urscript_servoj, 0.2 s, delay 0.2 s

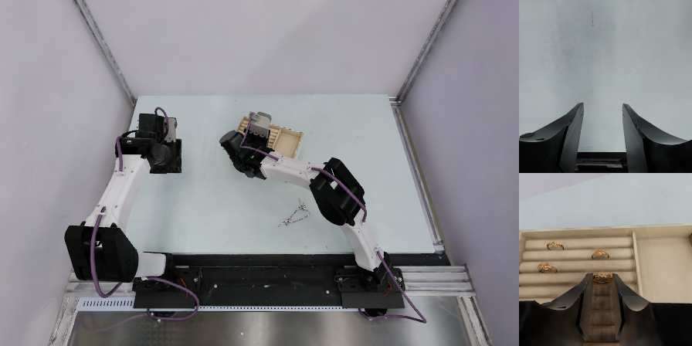R joints 51 126 97 -12 67 41, 442 12 143, 90 -35 -25, -37 -93 -3, 20. L joints -3 77 67 -51 -2 -2, 301 295 171, 50 0 -86, -1 -100 0, 40. Camera -181 14 952, 51 1 -86, 0 -100 -1
servoj([0.8922, 2.1999, 1.6969, -0.2087, 1.1737, 0.7116]) # right
rq_move(196) # right
servoj([-0.0475, 1.3370, 1.1745, -0.8858, -0.0282, -0.0363]) # left
rq_move(137) # left

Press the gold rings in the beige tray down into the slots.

servoj([0.8824, 2.2037, 1.7035, -0.2657, 1.1088, 0.7291]) # right
rq_move(226) # right
